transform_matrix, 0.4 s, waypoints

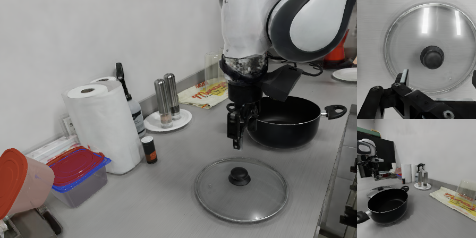R 445 151 160, 0 -2 -100, -3 100 -2, 88. Camera 244 609 478, 60 -67 -44, -78 -61 -14
matrix: -1.000 -0.030 0.003 0.445 -0.030 0.999 -0.020 0.151 -0.002 -0.020 -1.000 0.160; gripper: 0.088

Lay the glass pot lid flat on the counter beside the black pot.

matrix: -0.999 -0.037 -0.008 0.444 -0.037 0.999 -0.011 0.153 0.008 -0.011 -1.000 0.162
